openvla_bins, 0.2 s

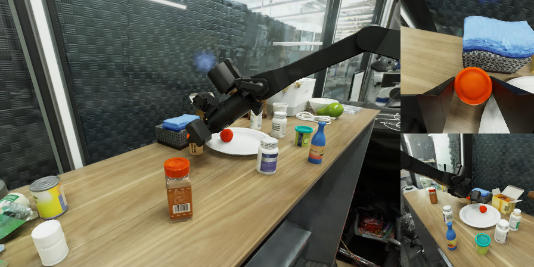R -13 10 602, -64 48 60, 51 -32 80, 51. Camera 277, -2 -93 -36

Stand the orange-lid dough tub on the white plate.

128 128 128 128 128 128 118
